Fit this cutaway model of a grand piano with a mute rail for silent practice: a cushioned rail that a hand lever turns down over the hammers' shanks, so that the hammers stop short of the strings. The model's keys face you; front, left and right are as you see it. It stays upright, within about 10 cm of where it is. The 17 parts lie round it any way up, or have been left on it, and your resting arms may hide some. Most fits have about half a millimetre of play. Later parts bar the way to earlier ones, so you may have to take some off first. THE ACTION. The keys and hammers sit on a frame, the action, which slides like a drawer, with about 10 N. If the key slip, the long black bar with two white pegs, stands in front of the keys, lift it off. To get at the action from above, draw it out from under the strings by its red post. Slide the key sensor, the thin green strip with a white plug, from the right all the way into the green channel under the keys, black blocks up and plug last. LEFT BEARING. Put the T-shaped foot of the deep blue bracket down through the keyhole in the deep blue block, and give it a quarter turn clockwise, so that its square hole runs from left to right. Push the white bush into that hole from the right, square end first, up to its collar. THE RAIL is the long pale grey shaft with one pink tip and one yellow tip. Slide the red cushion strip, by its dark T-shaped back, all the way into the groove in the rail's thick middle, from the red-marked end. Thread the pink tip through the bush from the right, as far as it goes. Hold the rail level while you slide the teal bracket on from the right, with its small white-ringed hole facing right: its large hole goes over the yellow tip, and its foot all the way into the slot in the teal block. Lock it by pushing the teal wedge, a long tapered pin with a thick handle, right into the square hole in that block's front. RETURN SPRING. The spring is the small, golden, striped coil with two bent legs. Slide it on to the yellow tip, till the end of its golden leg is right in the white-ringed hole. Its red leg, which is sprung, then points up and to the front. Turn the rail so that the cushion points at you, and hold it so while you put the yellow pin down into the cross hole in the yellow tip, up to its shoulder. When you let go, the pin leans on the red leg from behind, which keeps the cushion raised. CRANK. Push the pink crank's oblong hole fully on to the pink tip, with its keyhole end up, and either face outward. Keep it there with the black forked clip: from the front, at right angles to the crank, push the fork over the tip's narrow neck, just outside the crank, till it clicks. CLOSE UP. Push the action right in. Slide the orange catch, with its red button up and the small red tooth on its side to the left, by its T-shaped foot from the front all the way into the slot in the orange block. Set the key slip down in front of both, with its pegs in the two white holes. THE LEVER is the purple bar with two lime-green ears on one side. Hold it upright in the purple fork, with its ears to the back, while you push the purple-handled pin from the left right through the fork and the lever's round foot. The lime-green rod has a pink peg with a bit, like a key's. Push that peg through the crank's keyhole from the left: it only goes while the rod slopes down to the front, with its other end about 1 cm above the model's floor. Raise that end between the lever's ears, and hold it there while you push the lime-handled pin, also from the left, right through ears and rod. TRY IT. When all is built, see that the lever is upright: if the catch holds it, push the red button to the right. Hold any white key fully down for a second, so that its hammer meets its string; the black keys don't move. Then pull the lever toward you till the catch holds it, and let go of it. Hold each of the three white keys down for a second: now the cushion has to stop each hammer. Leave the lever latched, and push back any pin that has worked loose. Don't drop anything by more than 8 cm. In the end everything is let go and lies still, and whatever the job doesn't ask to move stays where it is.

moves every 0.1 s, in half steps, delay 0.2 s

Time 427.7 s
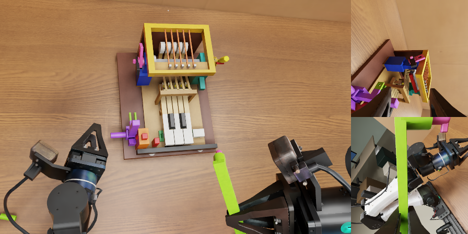C569 R543602246409541493527571565007 L494665287509536593521408533039

L406582438444464534500
L409578426442468536500
L415570413440472536500
L422562403438474536500
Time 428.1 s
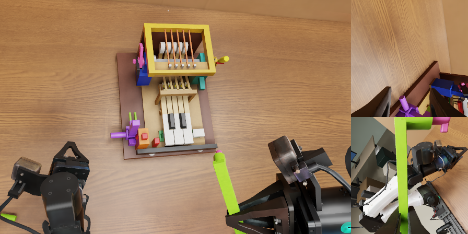C569 R543602246409541493527571565007 L481681278485564575524428565039

L427550394434478535500
L429544386432480533500
L432538384432484531500
L434538385433488529500
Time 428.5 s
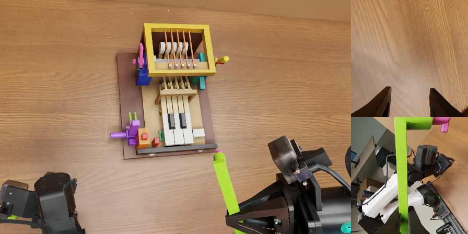C569 R543602246409541493527571565007 L469694259464584540522466591039

L442542418449494523500
L451550447464500514500
L466558464475504507500
L481560468478504502500
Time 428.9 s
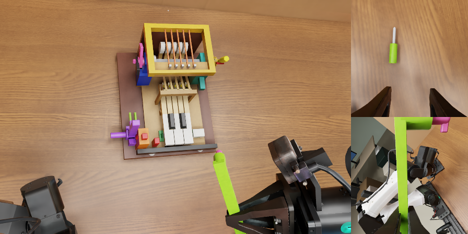C569 R543602246409541493527571565007 L459698248451585517517490598039

L495548471482504498500
L503536472484504496500
L505528474486502497500
L506526479488502497500
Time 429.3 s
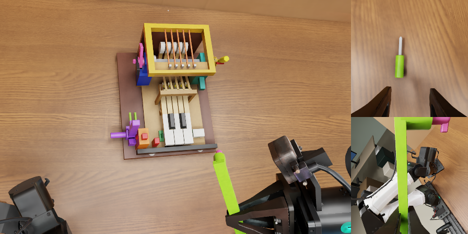C569 R543602246409541493527571565007 L456702246450585514519495598039

L508526479490500497500
L506526479490498497500
L506520483492498497500
L501510488
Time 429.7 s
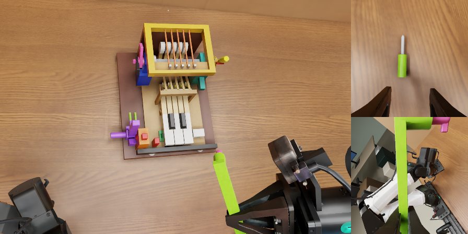C569 R543602246409541493527571565007 L456704245450586513520497598039

L501504494
L500502496
hold
hold
